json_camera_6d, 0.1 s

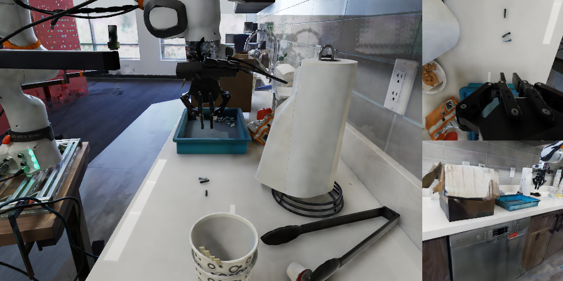R -11 -45 721, 5 91 41, -100 3 4, 21. Camera 380, 0 -92 -39
{"arm": {"position": [-0.011, -0.045, 0.721], "rotation": [-0.021, 0.413, -0.910, -0.999, 0.035, 0.038], "gripper": 0.021}}

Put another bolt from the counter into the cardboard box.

{"arm": {"position": [-0.010, -0.010, 0.690], "rotation": [0.013, 0.417, -0.909, -0.999, 0.032, 0.001], "gripper": 0.020}}
